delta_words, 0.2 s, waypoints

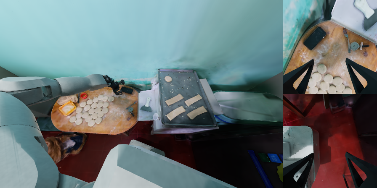R 397 1162 -243, 12 94 33, 94 0 -34, 89. L -230 740 502, 31 94 15, 43 0 -90, 89. Base. Head 18 58. Camera 925, -1 85 53, 100 1 0

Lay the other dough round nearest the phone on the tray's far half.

R right 0 tipaway 0 L left 22 down 6 away 5 cw 1 open 1 E500500
